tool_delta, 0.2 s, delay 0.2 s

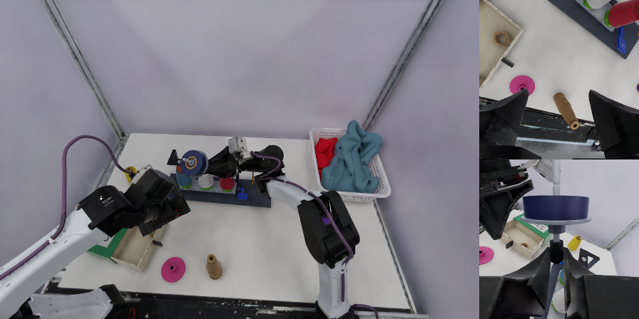R -101 565 431, -97 -15 -20, -13 -36 92, 18. L -191 632 309, 5 83 55, 88 -30 38, 91. Camera 849, 0 77 63, 100 0 0

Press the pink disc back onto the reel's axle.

R501499497501500500482 L448458530514475499451
